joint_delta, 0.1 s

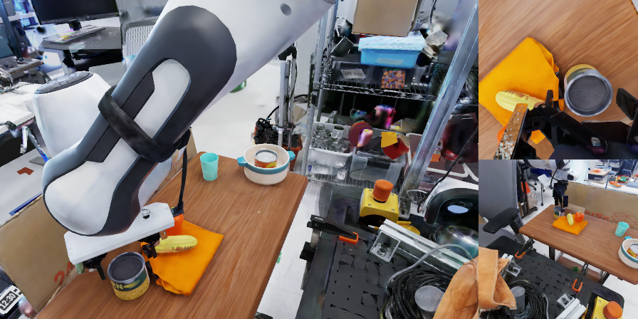R joints 27 39 -13 -103 10 140 44, 626 164 57, -2 -2 -100, 57 82 -3, 86. Camera 290 406 531, 36 -75 -56, -90 -44 0

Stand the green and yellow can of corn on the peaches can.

R492519510504512528491499
